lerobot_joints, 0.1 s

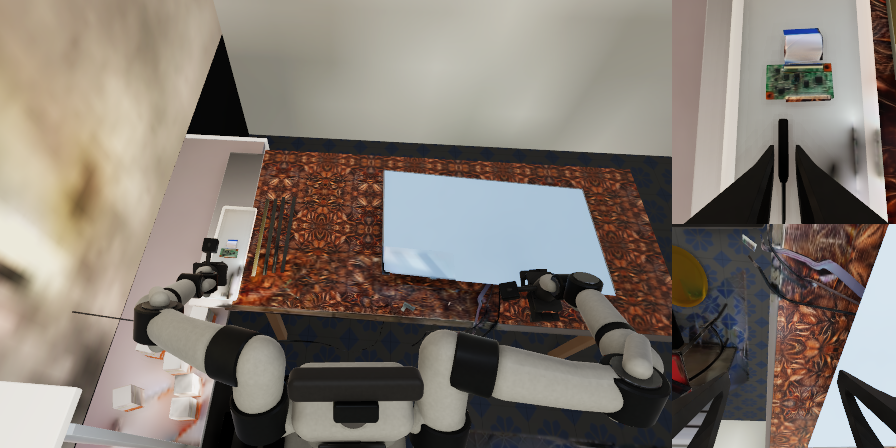R joints -52 99 -70 -99 -3 -11 -54, 286 -489 162, 0 0 -100, 100 1 0, 89. L joints -54 54 -93 -64 91 1 -4, 449 406 18, 57 -4 -82, -7 -100 0, 17. Camera -94 23 1205, 52 1 -86, 1 -100 -1
{"right_j1.pos": -51.8, "right_j2.pos": 99.4, "right_j3.pos": -69.5, "right_j4.pos": -99.4, "right_j5.pos": -3.5, "right_j6.pos": -10.5, "right_j7.pos": -53.9, "right_grip.pos": 99, "left_j1.pos": -54.3, "left_j2.pos": 53.8, "left_j3.pos": -92.8, "left_j4.pos": -63.6, "left_j5.pos": 91.2, "left_j6.pos": 0.9, "left_j7.pos": -3.7, "left_grip.pos": 19}

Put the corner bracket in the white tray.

{"right_j1.pos": -51.8, "right_j2.pos": 99.4, "right_j3.pos": -69.5, "right_j4.pos": -99.4, "right_j5.pos": -3.5, "right_j6.pos": -10.5, "right_j7.pos": -53.9, "right_grip.pos": 99, "left_j1.pos": -54.7, "left_j2.pos": 54.0, "left_j3.pos": -93.0, "left_j4.pos": -63.9, "left_j5.pos": 91.3, "left_j6.pos": 1.0, "left_j7.pos": -3.4, "left_grip.pos": 20}
